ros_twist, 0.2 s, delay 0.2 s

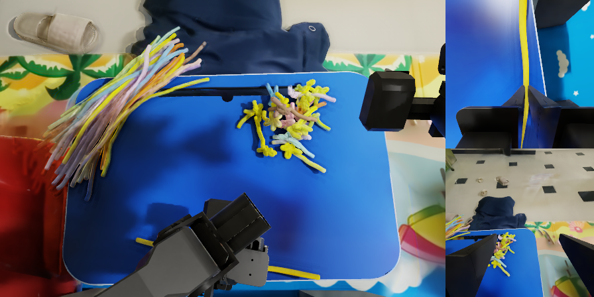R 352 -235 283, 76 0 -65, -1 -100 -2, 86. L 131 8 25, -5 -22 -97, -99 16 2, 2. Camera 140 6 716, 27 1 -96, 1 -100 -1

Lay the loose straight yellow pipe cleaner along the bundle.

right_twist: {linear: {x: 0.000, y: 0.000, z: 0.000}, angular: {x: 0.00, y: 0.00, z: 0.00}}
right_gripper: {position: 0.086}
left_twist: {linear: {x: 0.002, y: -0.005, z: 0.058}, angular: {x: 0.00, y: 0.00, z: 0.00}}
left_gripper: {position: 0.000}
